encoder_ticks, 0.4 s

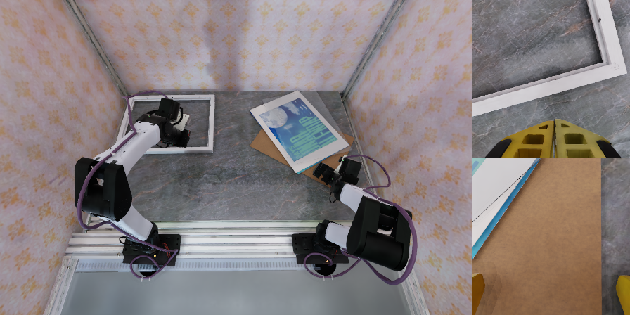R joints -21 72 18 4 -3 13, 268 -395 22, 61 -17 -78, -48 -86 -18, 93. L joints -9 95 72 -43 1 2, 377 215 123, 38 -11 -92, -26 -97 1, 0. Camera -112 3 852, 49 0 -87, 0 -100 0
1809,2871,2251,2090,2012,2195,93,1943,3127,2864,1559,2065,2071,0

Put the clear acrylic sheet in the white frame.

1812,2881,2234,2103,2016,2202,93,1943,3127,2864,1559,2065,2071,0
